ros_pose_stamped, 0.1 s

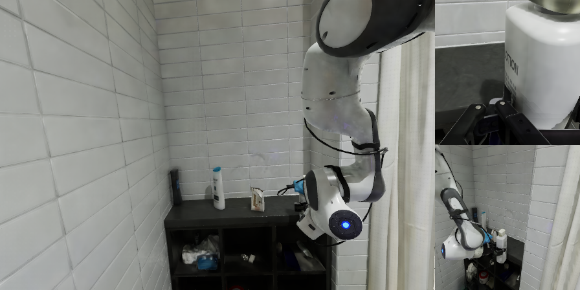R 534 -209 374, 72 -62 -32, -65 -76 0, 60. Camera 80 420 740, 89 -44 -13, -45 -89 -7
pose: {position: {x: 0.5336, y: -0.2087, z: 0.3736}, orientation: {x: 0.762, y: -0.281, z: 0.547, w: 0.204}}
gripper: {position: 0.0599}

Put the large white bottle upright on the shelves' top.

pose: {position: {x: 0.5489, y: -0.2191, z: 0.4374}, orientation: {x: 0.757, y: -0.300, z: 0.540, w: 0.213}}
gripper: {position: 0.0204}
